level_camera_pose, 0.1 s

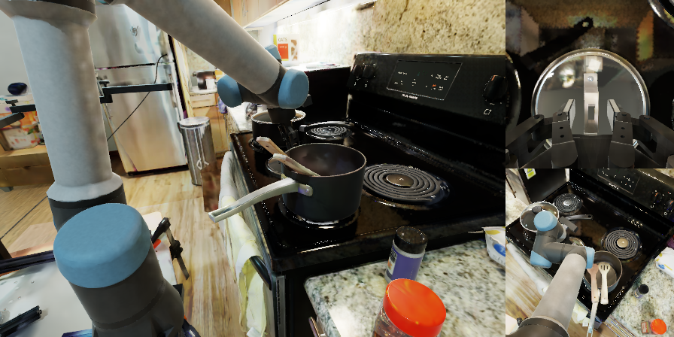R 104 297 710, 26 96 5, 18 0 -98, 40. Camera 404, -3 44 90, 100 8 0
R526574427526596505518500402040

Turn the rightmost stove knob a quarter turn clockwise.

R528562427530595506519500402040
